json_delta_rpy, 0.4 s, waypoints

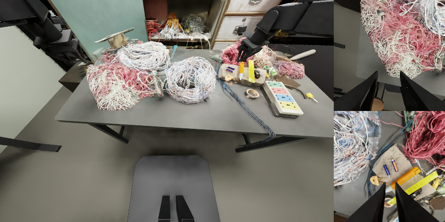R 697 -360 111, 15 4 -99, 42 -91 2, 20. L 599 395 178, 17 2 -99, 19 -98 1, 49. Base. Camera 219 27 396, 51 1 -86, -1 -100 -1

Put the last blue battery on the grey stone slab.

{"right": {"position": {"x": -31.3, "y": -12.8, "z": 19.3}, "rotation": {"roll": 4.5, "pitch": -10.1, "yaw": -21.4}, "grip": 0.21}, "left": {"position": {"x": 0.2, "y": -0.1, "z": 0.0}, "rotation": {"roll": -0.1, "pitch": 0.1, "yaw": 0.1}, "grip": 0.50}}
